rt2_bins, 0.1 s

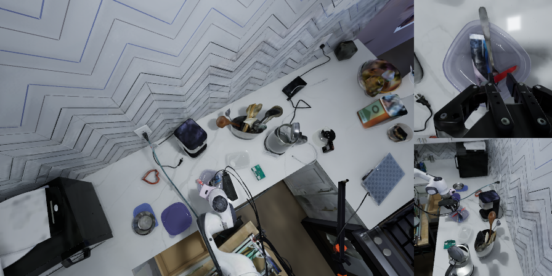R 458 -196 95, 21 -13 -97, -94 25 -24, 26. Camera 426 -112 1348, 24 -18 -95, -60 -80 0

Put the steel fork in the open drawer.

0 130 127 128 125 131 130 179
